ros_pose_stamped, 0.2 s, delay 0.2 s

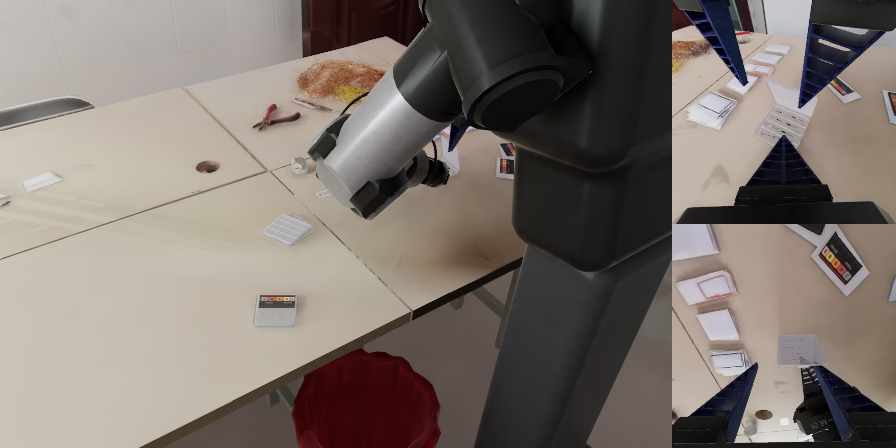R 433 -161 66, 0 1 -100, -99 11 0, 81. L 401 -123 10, 35 -79 -50, -92 -40 0, 0. Camera -401 645 727, 66 -42 -62, -54 -84 1
right_pose: {position: {x: 0.4332, y: -0.1611, z: 0.0660}, orientation: {x: -0.669, y: 0.743, z: 0.006, w: 0.004}}
right_gripper: {position: 0.0814}
left_pose: {position: {x: 0.4014, y: -0.1230, z: 0.0105}, orientation: {x: 0.725, y: -0.474, z: 0.419, w: 0.274}}
left_gripper: {position: 0.0000}

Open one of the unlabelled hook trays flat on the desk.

right_pose: {position: {x: 0.4291, y: -0.2090, z: 0.0506}, orientation: {x: -0.669, y: 0.743, z: -0.002, w: -0.001}}
right_gripper: {position: 0.0823}
left_pose: {position: {x: 0.4015, y: -0.1230, z: 0.0104}, orientation: {x: 0.725, y: -0.476, z: 0.418, w: 0.273}}
